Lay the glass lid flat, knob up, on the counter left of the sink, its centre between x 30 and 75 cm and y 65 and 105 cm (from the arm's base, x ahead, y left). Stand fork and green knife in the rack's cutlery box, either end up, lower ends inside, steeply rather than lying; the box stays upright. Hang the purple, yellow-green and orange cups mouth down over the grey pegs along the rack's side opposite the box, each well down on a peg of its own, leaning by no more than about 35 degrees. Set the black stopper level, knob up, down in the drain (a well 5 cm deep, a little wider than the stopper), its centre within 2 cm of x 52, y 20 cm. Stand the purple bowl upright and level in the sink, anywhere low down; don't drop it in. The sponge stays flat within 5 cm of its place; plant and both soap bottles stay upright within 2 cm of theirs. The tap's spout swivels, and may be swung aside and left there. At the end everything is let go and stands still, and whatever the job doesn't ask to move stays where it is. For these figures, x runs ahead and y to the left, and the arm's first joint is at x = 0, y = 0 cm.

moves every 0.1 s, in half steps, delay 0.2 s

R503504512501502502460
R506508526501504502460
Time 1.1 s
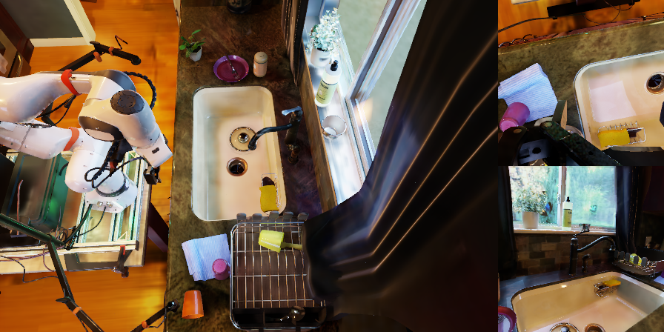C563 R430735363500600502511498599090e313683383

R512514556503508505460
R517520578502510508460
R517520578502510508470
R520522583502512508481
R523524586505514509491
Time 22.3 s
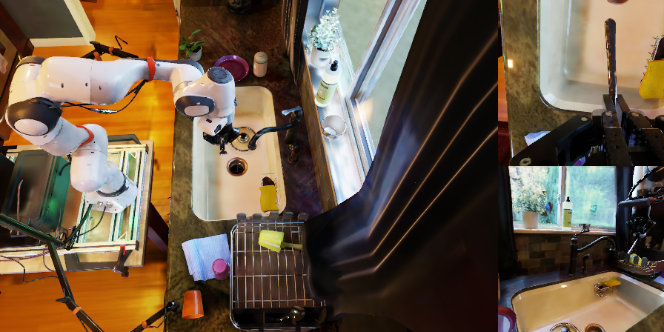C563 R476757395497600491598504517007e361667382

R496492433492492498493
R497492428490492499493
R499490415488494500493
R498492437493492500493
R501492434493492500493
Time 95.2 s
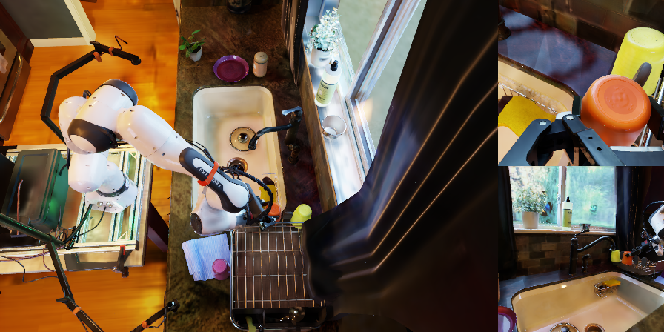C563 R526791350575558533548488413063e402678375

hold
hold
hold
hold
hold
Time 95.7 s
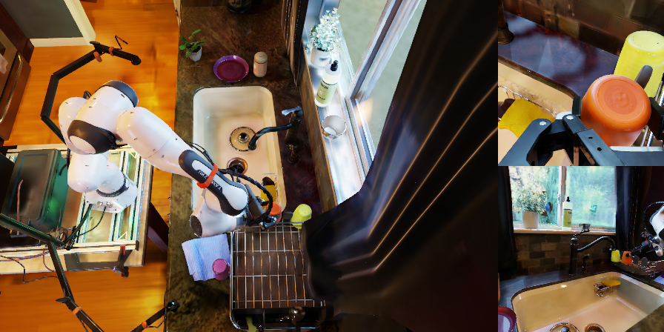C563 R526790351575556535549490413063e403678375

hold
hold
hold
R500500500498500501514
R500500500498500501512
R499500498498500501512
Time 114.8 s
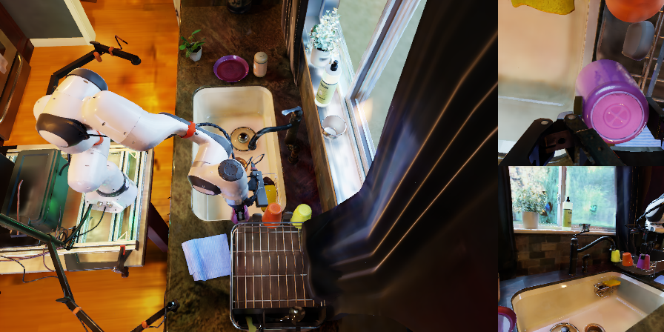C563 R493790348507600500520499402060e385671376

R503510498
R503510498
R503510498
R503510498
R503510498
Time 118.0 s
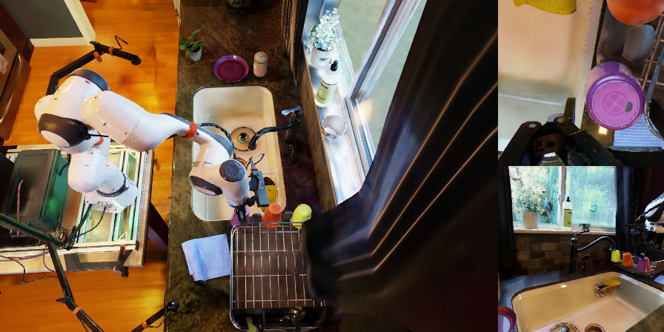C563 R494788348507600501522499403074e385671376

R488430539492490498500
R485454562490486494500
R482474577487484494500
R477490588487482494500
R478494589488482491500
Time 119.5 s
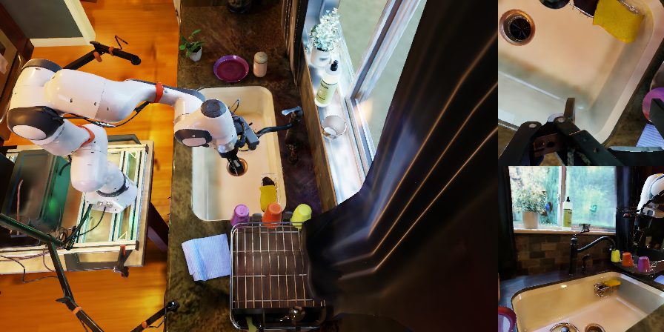C563 R487770386517599497551489415074e364667380

R498498561494488485500
R503498561494486482500
R506498573494484482500
R505500557494488485500
R513500562495486484500e496500525
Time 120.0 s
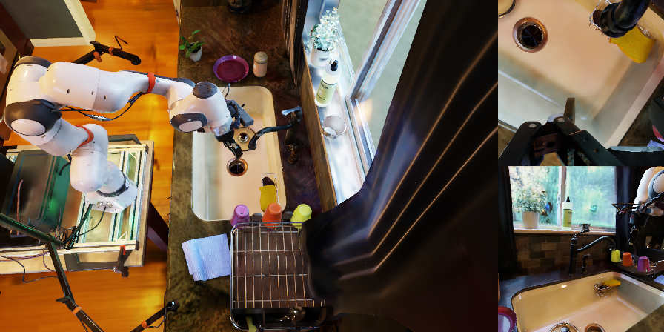C563 R486768401523597497560483421074e360667382

R521500569494484482500e504500528
R526502580494482482500
R523506559496486486500
R534510559499486487500
R550510561498486485500
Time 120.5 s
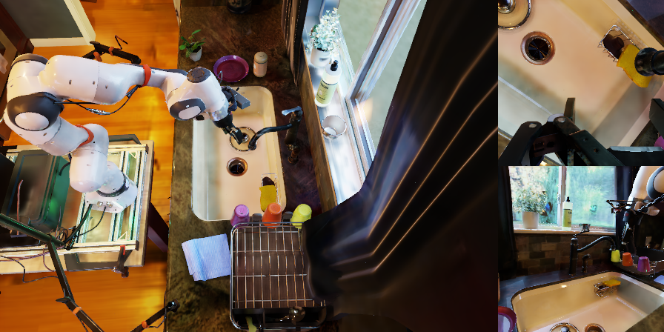C563 R486766415530595497567477429074e359667385

R556512569498482485500
R550512559497486488500
R556512548498486489500
R562510538498488489500
R563508533500488488500
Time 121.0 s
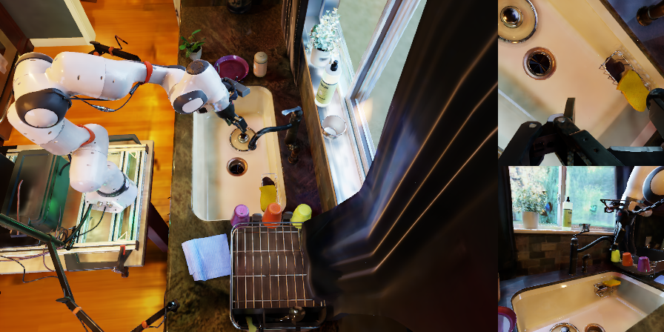C563 R490767426535594500572472436074e363667387

R559510530501488490500
R553510527499490491500
R543510521500490493500
R541510518500492493500
R539508515500492493500
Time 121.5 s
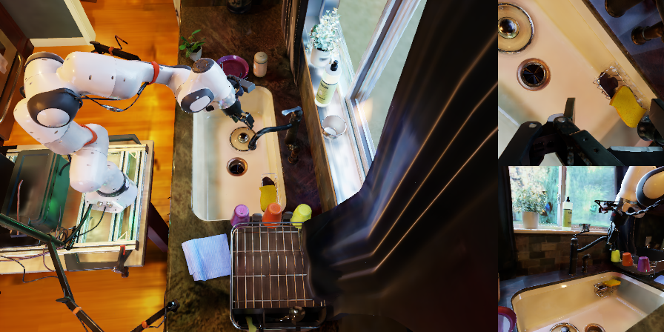C563 R497767430539592501574470440074e369668388

R540508514500492493500
R541508511500492493500
R540510509499492494500
R534510506499494494500
R530510503499494494500
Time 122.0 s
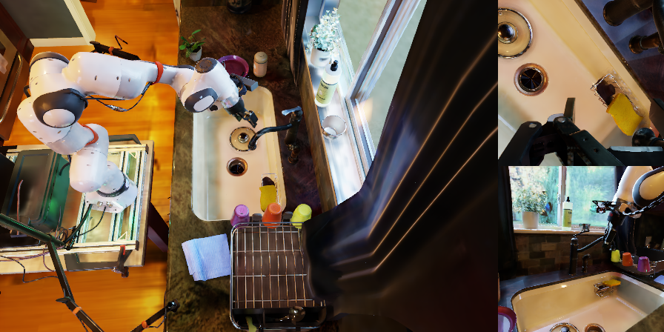C563 R500767432540592503576469442074e372668388

R527508503499496494500
R524508502499496494500
R523508503500496493500
R518508503
R511508503
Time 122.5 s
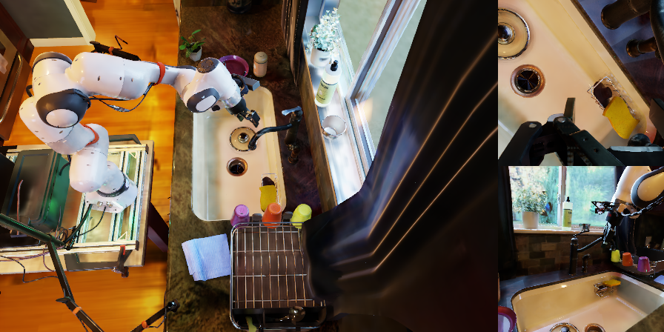C563 R502767432541591503576468443074e373668388

R505504504
hold
R499496503
R498496501
hold
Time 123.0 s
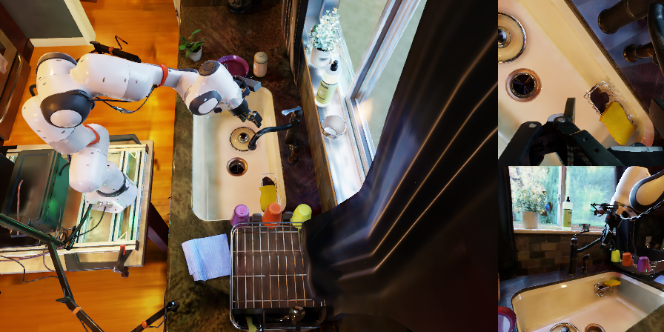C563 R504768433542591504576467444074e376669388

R498498497
R498500497
R496500498
R496500498
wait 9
R500498493498496501470
R502498487496492500470
R509500472491482501474
R515500459487474501484
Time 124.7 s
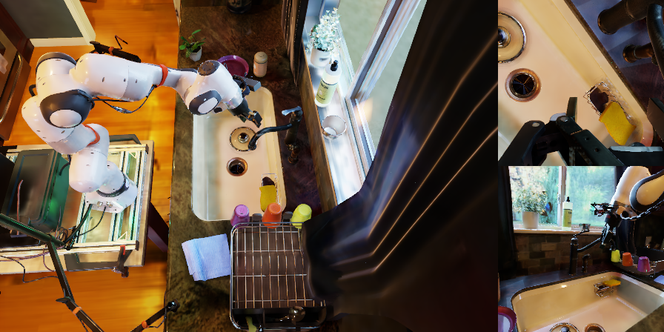C563 R504768432543590504576466445066e375669388

R523502445484466500495
R529502439482460501500
R534502439482456501500
R540502442482454501500
R549502446481452499500
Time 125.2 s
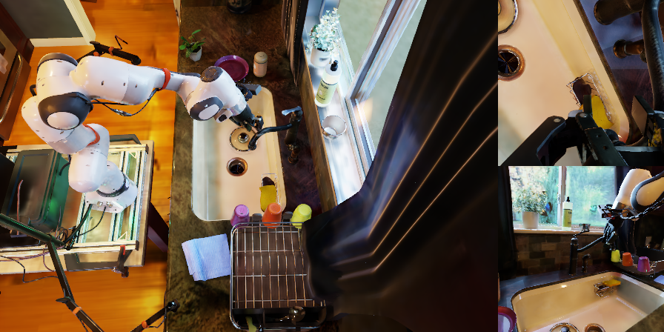C563 R507768423543590502585461464045e376669387

R559502447481452499500
R569504451481452499500
R575506454481452499500
R581506460482452501500
R585506462482452501500
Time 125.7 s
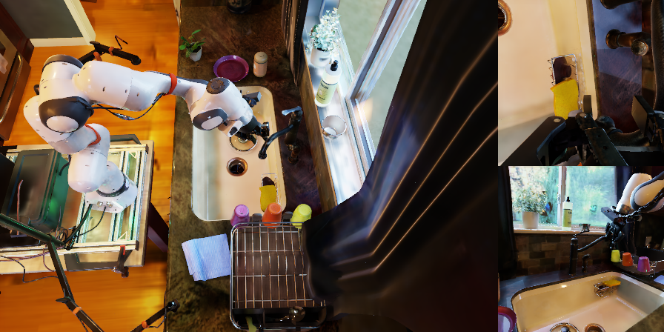C563 R513767411542591502591458497045e378669385

R588506468482452501500
R589508469480452502500
R590510475480452502500
R591510477480452502500
R589510483481454504500
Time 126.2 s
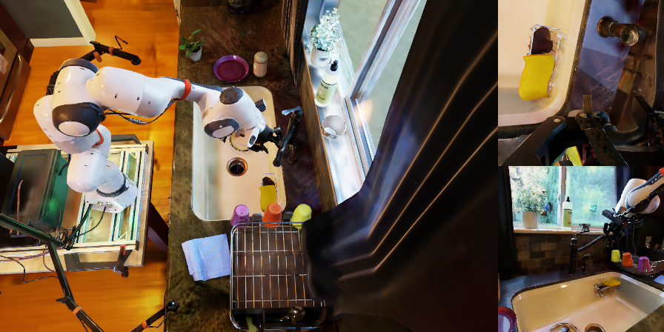C563 R525767402543590502586458530045e387671384

R583510487484460505500
R573510494487466505500
R554512501491476505500
R547512505493480504500
R542512505493482504500
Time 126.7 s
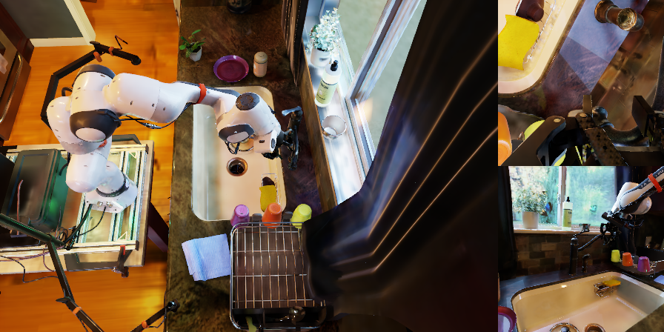C563 R537766398544590502574463557045e397675383

R539510503493482504500
R538510501493484504500
R536512502496484505500
R536512502495486503500
R536512502495486503500
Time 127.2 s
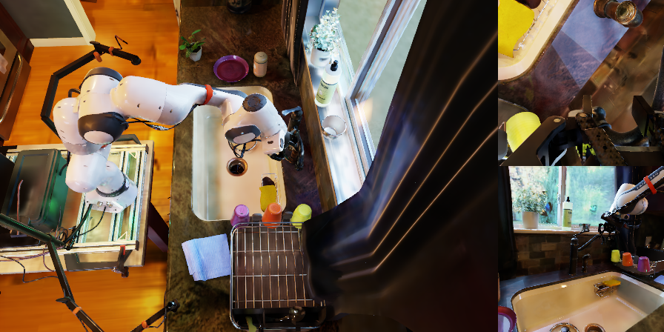C563 R542766397544590503568465564045e400677382

R530512503496488505500
R524512505496492505500
R519512505499496505500
R515512505499496505500
R515512505
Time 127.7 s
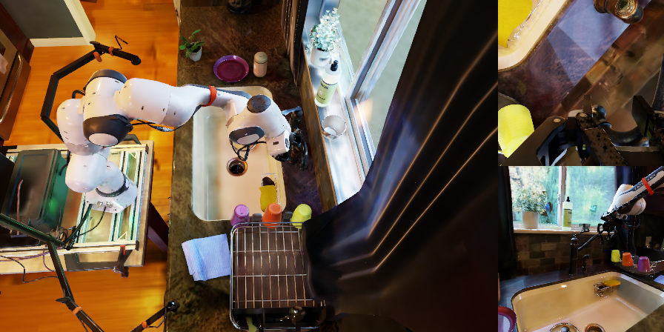C563 R545766397544590503564466569045e403678382

R513512506
R512512505
R510510501
R506506499
hold
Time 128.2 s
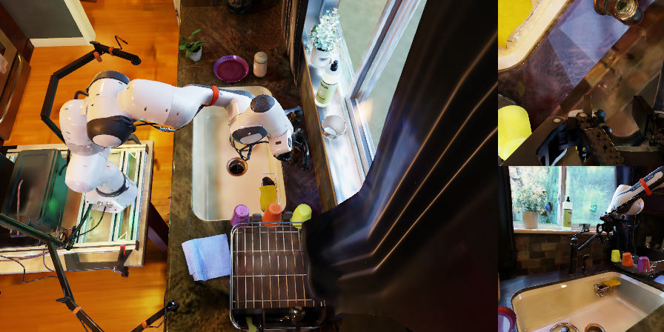C563 R546767398542591504564468570045e405679382

hold
R497496499
R496496500
R496496500
R496496500
R496496500
R496496500
R496496500
R496496500
R496498500
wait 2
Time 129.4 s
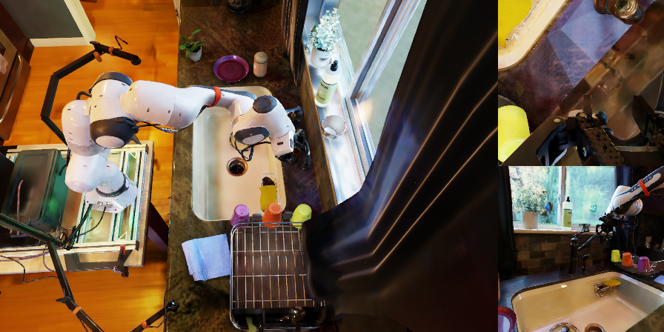C563 R547768398542591504564468570045e406680382

hold
R497502499
R497502499
R497502499
R487508498501498502500
R478514499499494503500
R456526500500484507500
R436536501498474513500
R424550505499468514500
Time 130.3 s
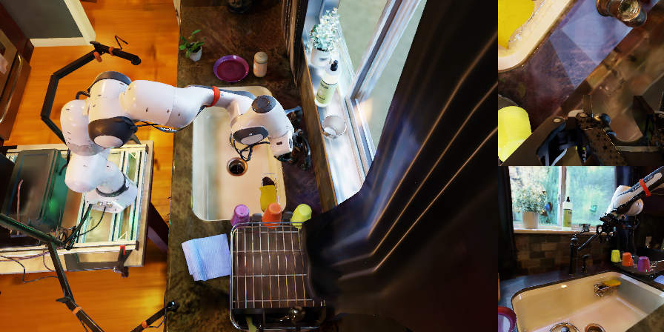C563 R545769398541591504563469572045e405680381

R421558507498464517500
R432552510499470514500
R440558516496468514500
R445564521496468514500
R455560522498470513500
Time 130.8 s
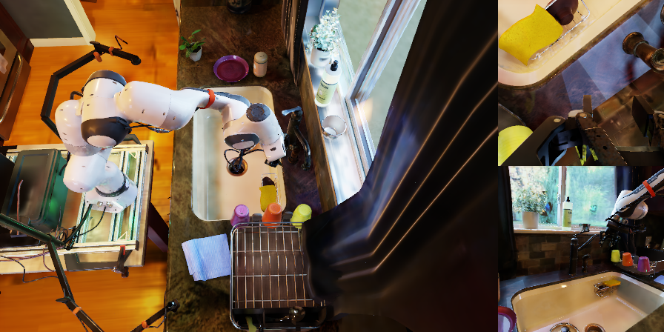C563 R533779398531595508550477583045e402678380

R462568522496468514500
R469574523496466514500
R478572522496470514500
R488582519495468512500
R497590515492466514500
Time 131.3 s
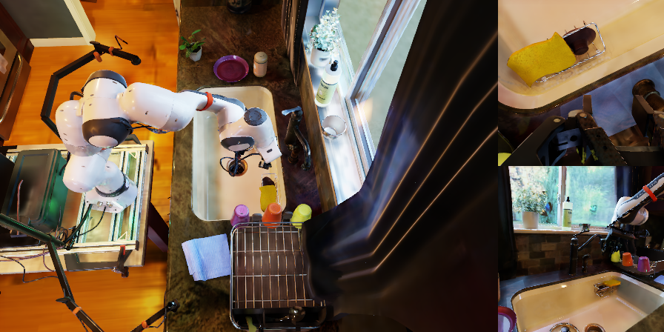C563 R523791402521597509533484593045e403678381

R504580511493470511500
R513586511493468511500
R525582511492468509500
R529580511492470509500
R531558510494480506500
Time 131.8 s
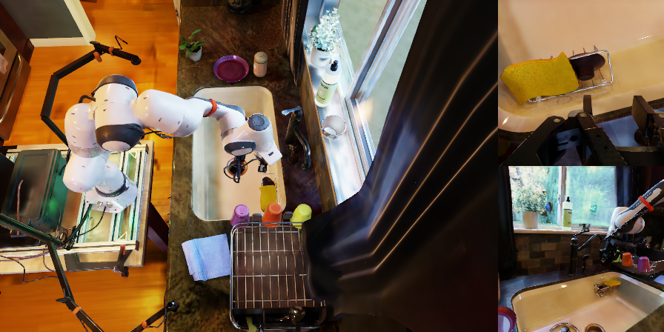C563 R519805404512599507515492598045e409683380

R531552510496482505500
R530544508496484505500
R527542507493484504500
R526540505493486504500
R526538505495488503500
